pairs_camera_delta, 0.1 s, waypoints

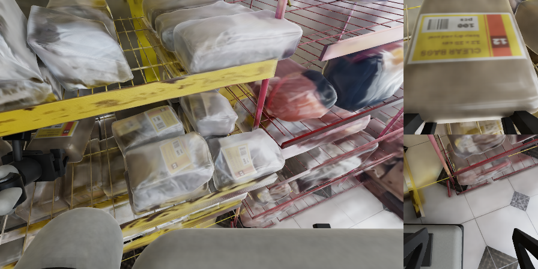R 343 369 643, 0 9 100, 100 -1 0, 89. L -390 52 529, -5 -27 96, 100 -4 5, 61. Base. Camera 505, 0 -69 -73

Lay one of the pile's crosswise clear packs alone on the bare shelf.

R: position x=+0 y=+0 z=+0 rotation rx=+0.4 ry=+0.0 rz=-0.1 grip=-1 | L: position x=-33 y=+24 z=-7 rotation rx=+0.5 ry=-5.2 rz=-6.7 grip=-40
